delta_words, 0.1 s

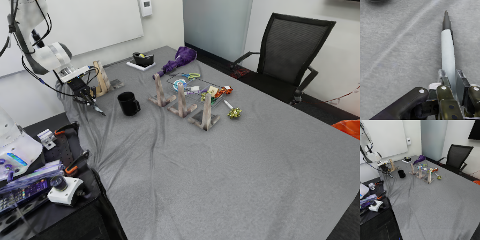R -495 577 773, 53 75 -41, -67 8 -73, 14. Camera 611, -4 68 74, 100 6 0

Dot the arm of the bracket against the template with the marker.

R left 14 up 39 away 43 tipaway 17 cw 15 tipright 7 close 14
